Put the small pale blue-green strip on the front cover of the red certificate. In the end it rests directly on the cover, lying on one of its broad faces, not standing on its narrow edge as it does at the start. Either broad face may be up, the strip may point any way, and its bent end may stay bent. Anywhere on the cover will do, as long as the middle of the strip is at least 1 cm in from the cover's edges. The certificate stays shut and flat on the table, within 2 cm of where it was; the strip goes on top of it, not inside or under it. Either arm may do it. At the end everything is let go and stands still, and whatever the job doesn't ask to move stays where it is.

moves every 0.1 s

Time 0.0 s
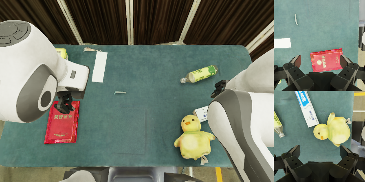C568 R572637288502600501493501400085e562553169 L449637301499600502488501401085e436553182

L506505506500500500493
L512510513500499500493
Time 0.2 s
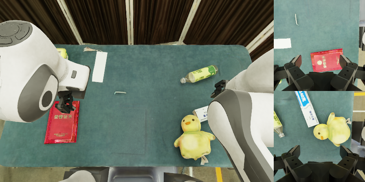C568 R572637288502600501493501400085e562553169 L450638302499600502488502401080e436552184

L525522525500499500488
L532530533499499500493
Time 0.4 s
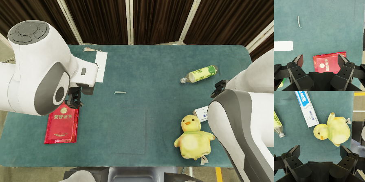C568 R572637288502600501493501400085e562553169 L456643307499600502488501401073e437549192

L535538537499499499488
L534541537500498499493
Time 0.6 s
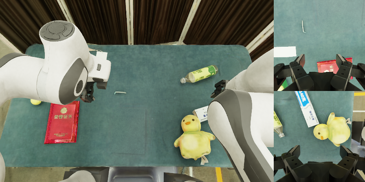C568 R572637288502600501493501400085e562553169 L463652315499600501489501401066e440546205

L532545535500498499488
L532548532500499500493
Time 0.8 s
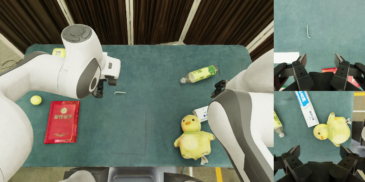C568 R572637288502600501493501400085e562553169 L470661321500600501490501401059e443545218

L528552530499498500488
L524553528500498500493
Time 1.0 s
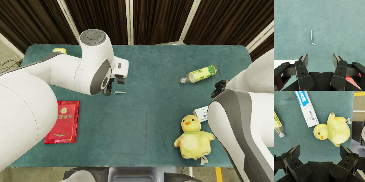C568 R572637288502600501493501400085e562553169 L475673327500600500491500400052e446546232

L519552523500499500489
L516552519500499500493
